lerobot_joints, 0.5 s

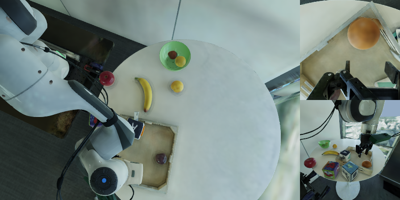R joints -20 21 -8 -112 6 134 -95, 549 -281 104, 2 1 -100, -89 45 -1, 67. Camera 610 -154 977, -8 19 -98, 92 40 0
{"j1.pos": -20.2, "j2.pos": 21.3, "j3.pos": -7.7, "j4.pos": -112.4, "j5.pos": 6.0, "j6.pos": 133.7, "j7.pos": -95.0, "grip.pos": 76}

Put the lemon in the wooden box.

{"j1.pos": -14.5, "j2.pos": 12.4, "j3.pos": -6.1, "j4.pos": -121.8, "j5.pos": 8.7, "j6.pos": 134.8, "j7.pos": -81.9, "grip.pos": 76}
